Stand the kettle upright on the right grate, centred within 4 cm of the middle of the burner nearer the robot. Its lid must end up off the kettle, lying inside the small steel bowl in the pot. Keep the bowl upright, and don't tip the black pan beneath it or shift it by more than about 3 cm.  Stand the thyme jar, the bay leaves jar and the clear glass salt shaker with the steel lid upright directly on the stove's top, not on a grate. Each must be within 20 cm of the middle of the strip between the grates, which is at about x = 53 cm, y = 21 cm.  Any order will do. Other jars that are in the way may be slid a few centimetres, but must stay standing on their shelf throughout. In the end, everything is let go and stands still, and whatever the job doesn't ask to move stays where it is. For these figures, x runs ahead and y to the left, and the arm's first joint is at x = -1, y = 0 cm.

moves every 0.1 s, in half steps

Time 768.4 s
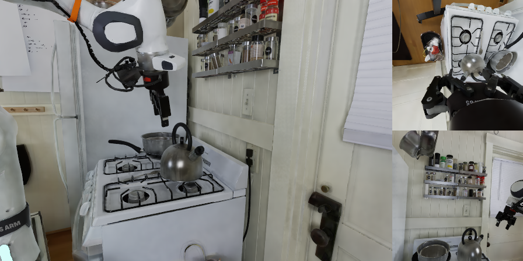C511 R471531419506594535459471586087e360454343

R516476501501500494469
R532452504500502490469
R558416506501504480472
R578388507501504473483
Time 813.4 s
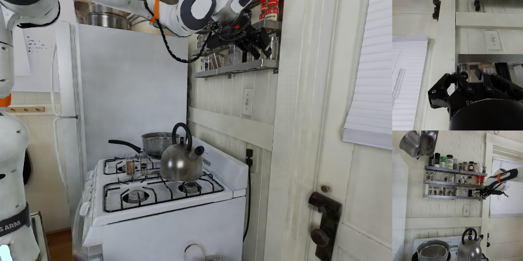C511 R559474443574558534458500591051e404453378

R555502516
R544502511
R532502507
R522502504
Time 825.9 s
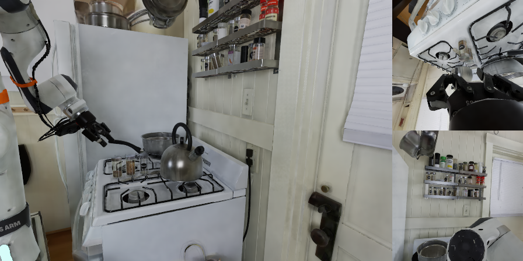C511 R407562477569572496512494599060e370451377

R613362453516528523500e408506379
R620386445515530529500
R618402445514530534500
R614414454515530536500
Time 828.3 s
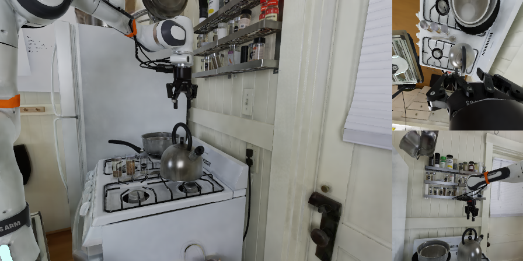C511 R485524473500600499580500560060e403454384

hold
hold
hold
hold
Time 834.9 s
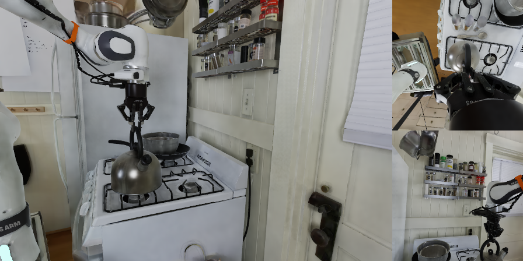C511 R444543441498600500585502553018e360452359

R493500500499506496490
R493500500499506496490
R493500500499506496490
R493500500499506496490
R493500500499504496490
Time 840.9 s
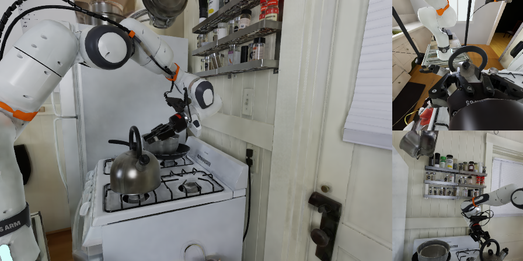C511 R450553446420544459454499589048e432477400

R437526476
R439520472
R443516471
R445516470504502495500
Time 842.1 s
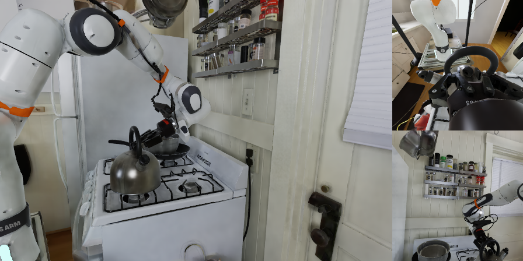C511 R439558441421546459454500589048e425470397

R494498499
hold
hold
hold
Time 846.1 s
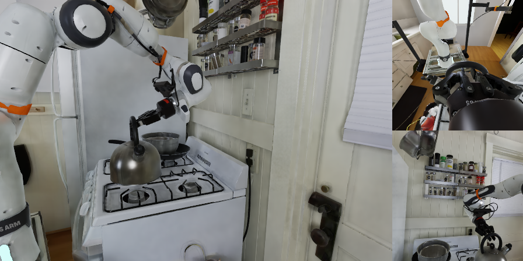C511 R439534441421544458453501588020e421466394

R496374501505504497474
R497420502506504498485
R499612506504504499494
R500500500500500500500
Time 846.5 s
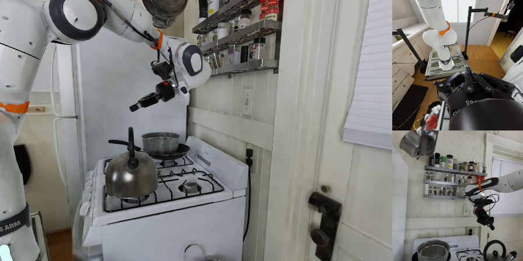C511 R439524441422546458454501589000e418463392

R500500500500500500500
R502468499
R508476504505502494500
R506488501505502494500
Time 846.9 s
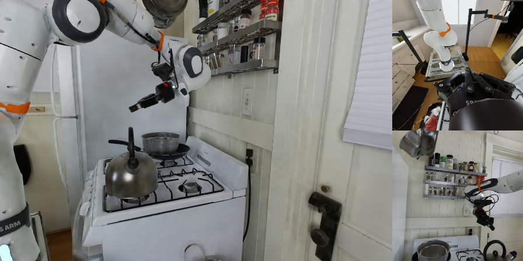C511 R439522441421545457453501588000e419464392

R503498500504502495500
hold
hold
hold
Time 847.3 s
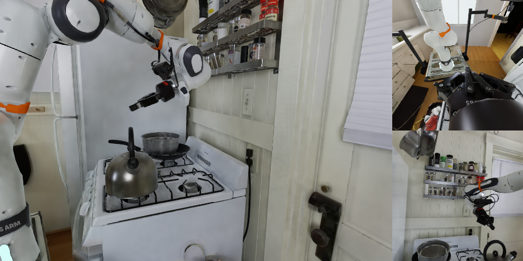C511 R439521441421545458453501588000e419464392

R503504500
R501506502
R500506500
R497506500
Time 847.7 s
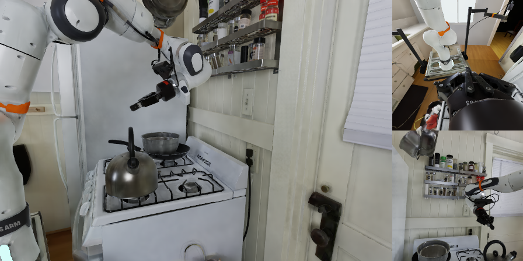C511 R440521441422547459454501589000e419463391

R496504498
R496504498
hold
hold
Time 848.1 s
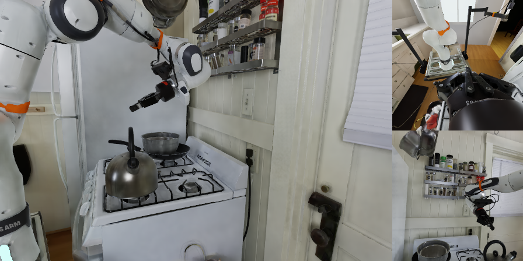C511 R439522441422547459454501589000e418463391

hold
hold
hold
R526498502503508500540
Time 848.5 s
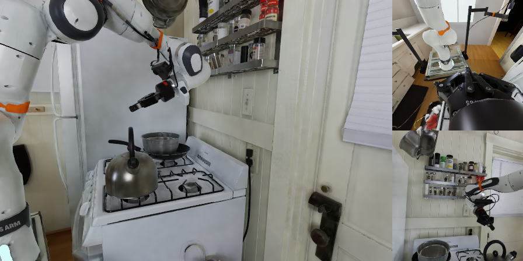C511 R439522441422547459454501589002e419463391

R550498502503518500540
R580502503506528501540
R603504508506538501535
R598540515507536503525
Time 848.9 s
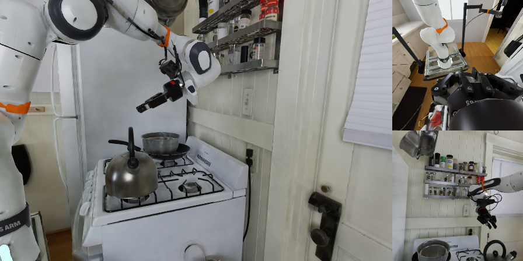C511 R448523439419550469465500594037e422464389

R585576521506530505515
R556608524503518508506
R531624527501508509500
R513610525500502507500
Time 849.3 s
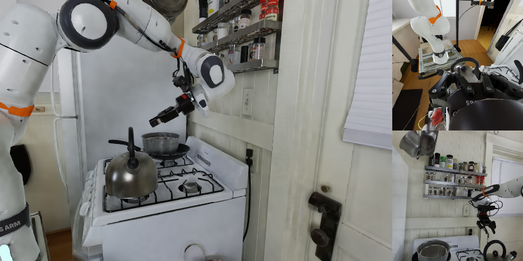C511 R457537440416550479475499597048e429469389

R504592517502500506500
R501554512
R502526506
R503510505
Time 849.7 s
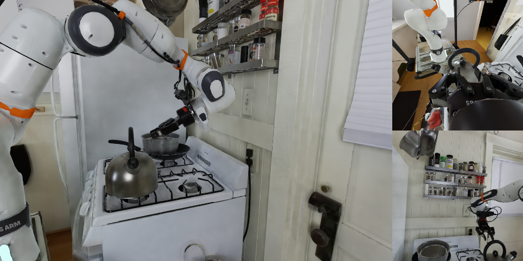C511 R457546441415548480477499597048e431471390

R503504505
R503504505
R502504503
R502504503
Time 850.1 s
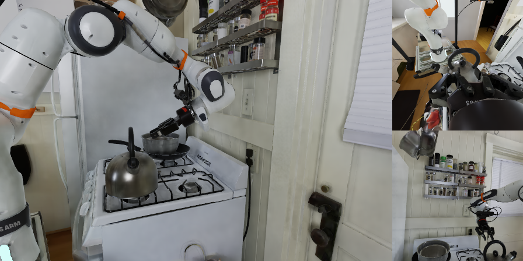C511 R457546442415549479475498597048e431471390

R504504502
R506502501
R506502501
R506502501
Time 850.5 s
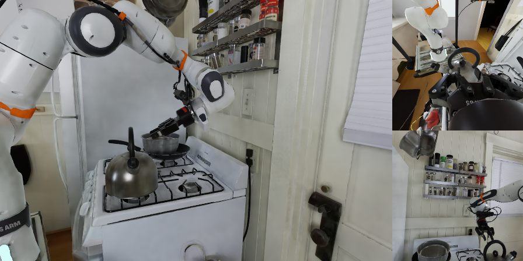C511 R457546442415549479475497597048e431472391

R504500499
hold
hold
hold
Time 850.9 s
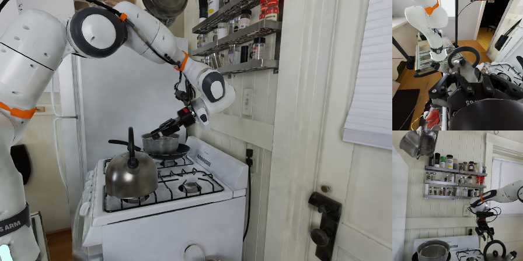C511 R458547442415549479475497597048e432472391

R497496500
R497496500
R497496500
R496496498
R499498498
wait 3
R478510493498498501500
R459522487
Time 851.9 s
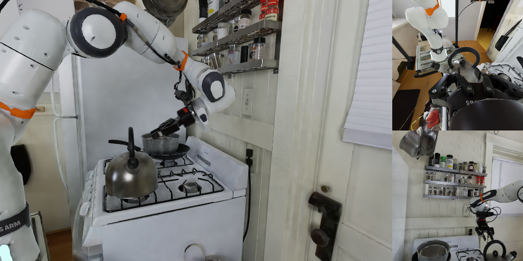C511 R457547442415548479474498597048e432472391

R436534479497496502500
R420542473497494502500
R420540473
R425536472
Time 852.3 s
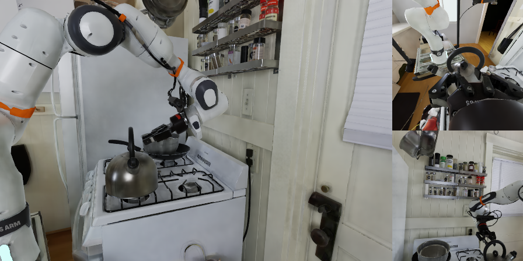C511 R449552440414544475472499596048e430470391

R433528474
R438526475503500493500
R441524478503500493500
R442524480503500493500
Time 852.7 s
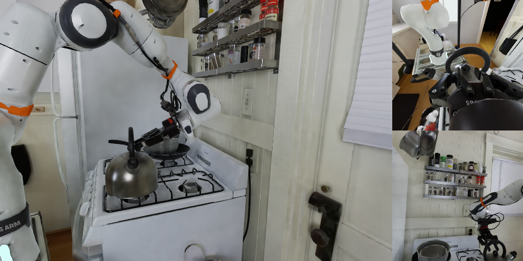C511 R442555437414543474471499596048e426467390

R453518484503500493500
R465514488503502493500
R477508492503502493500
R482506495504502495500
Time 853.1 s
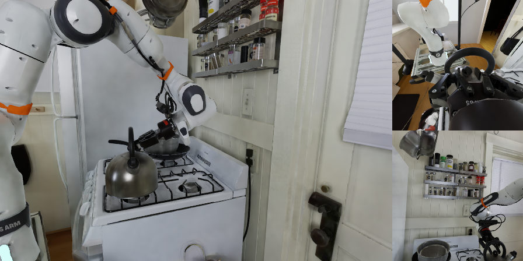C511 R439557436414544474471500596048e424465389

R485504496504502495500
R485506496504502495500
R486504498
R489500498
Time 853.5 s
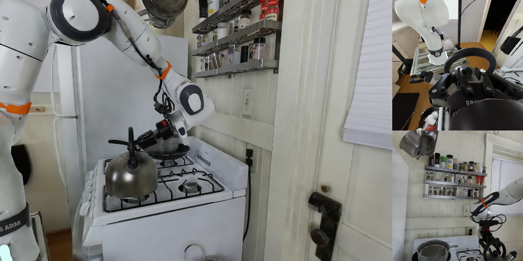C511 R438557436415546474471499596048e422464388

R493498497
hold
hold
hold
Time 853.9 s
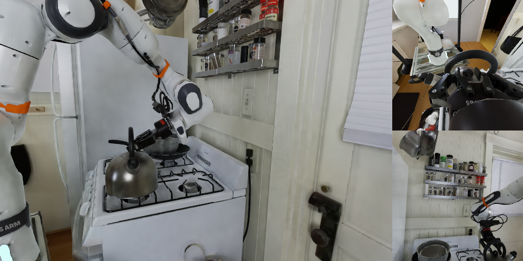C511 R437557435415547475471499596048e421463387

R503502505
R502502506
R502502506
R501502504
R502502503
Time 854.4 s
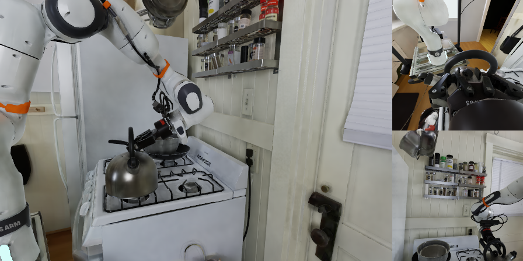C511 R437557435415546475471499596048e421463387

R502502503
R502502503
R502502503
R504502502
R504500502
R504498502
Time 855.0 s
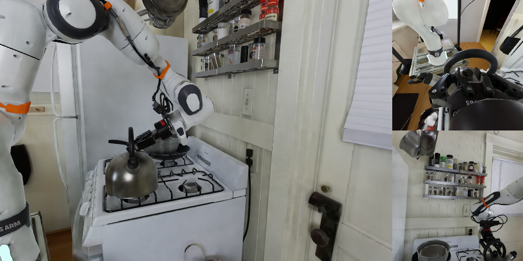C511 R437558435415546475471499596048e422463387

R504498502
hold
hold
hold
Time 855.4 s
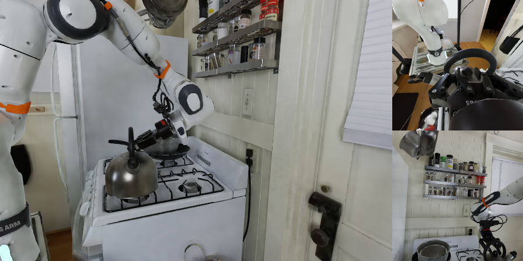C511 R437557436415546476472498596048e422464387

hold
hold
R499500498498500501460
R499500498498500501460
R499500498498500501460
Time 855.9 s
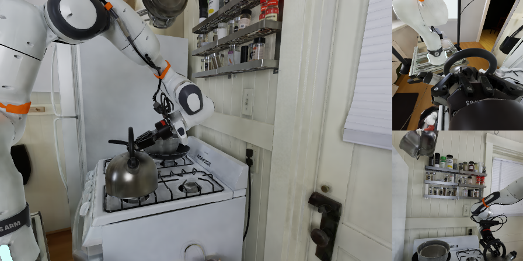C511 R437558436415546475472498596033e422464388

R499500498500500500466
R499500498499500498468
R499500498500500500468
R499500498499500498468
hold
R500484500
R500468500
R505462507
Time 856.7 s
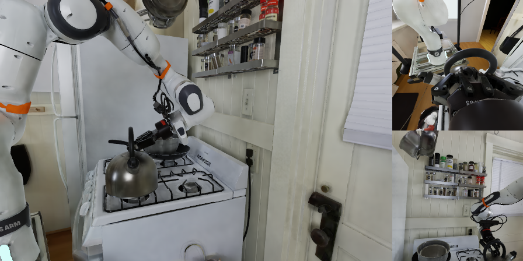C511 R437557436415546476472498596032e422464388

R510454515
R513456522
R517458527
R512466524
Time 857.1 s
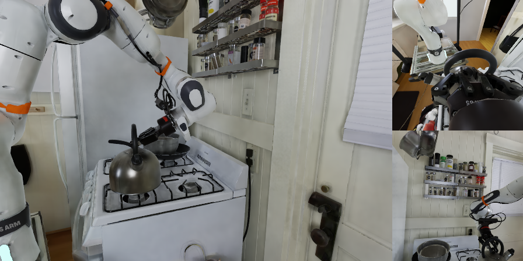C511 R440555438416548476471498596032e422464388

R506472515
R500476510496500505490
R496476505496500505490
R496476505
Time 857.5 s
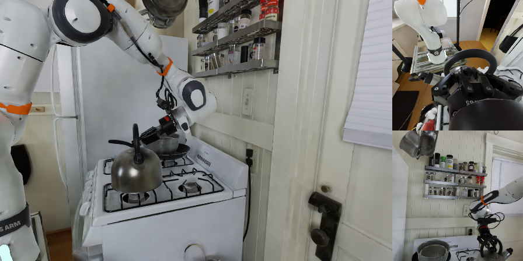C511 R441554439416548475471499596032e423465389

R498474504
R498478504
R498484504
R497492502
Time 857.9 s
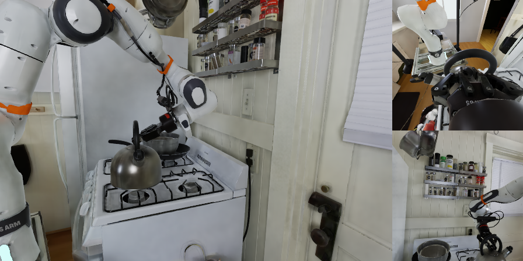C511 R441552440415546475471499596032e423465389

hold
hold
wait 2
R499470498
R498438497
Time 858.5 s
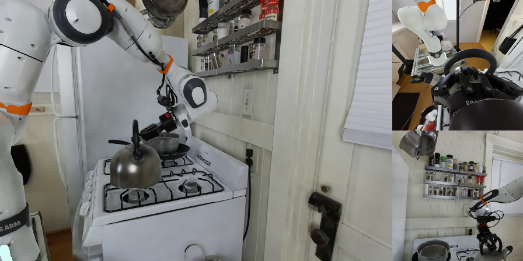C511 R440550440415545474471499596032e423465389

R499396498
R500364497
R503352498
R502352496
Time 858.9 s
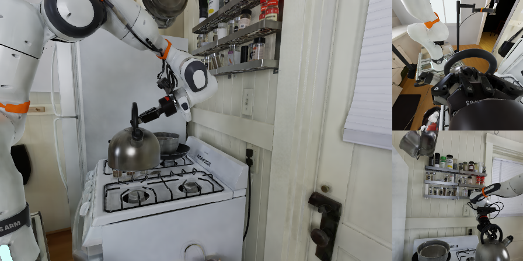C511 R440532440414545474470499595032e420462387

R505390497
R505426497
R506612498
R506780501
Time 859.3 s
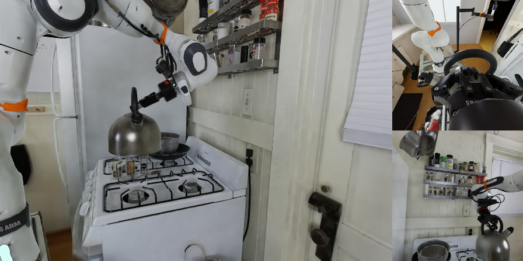C511 R440526441416548475472500596032e418461386

R503728498
R495608486501498509490e524520517
R497542485502496506490e508508511
R508530490507496495490
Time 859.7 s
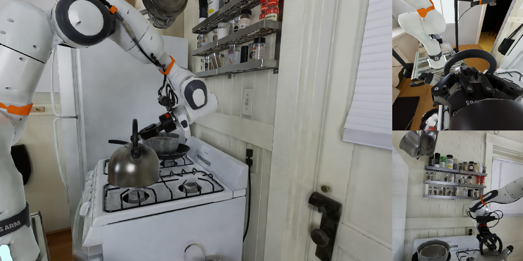C511 R439550440413543475473502596032e424466389

R507522495509496492490
R505524494508496494490
R505522494508498494490
R507522493507498495490
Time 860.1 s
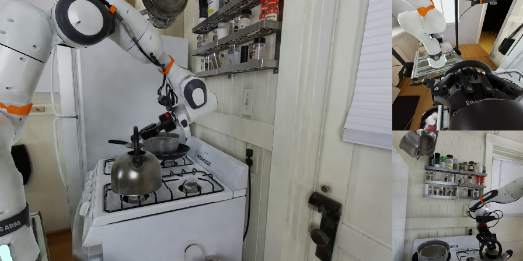C511 R439550441413543475472501596032e424466390

R507522493507498495490
R507522493507498495490
R505522494505498494490
R503518493504498495490
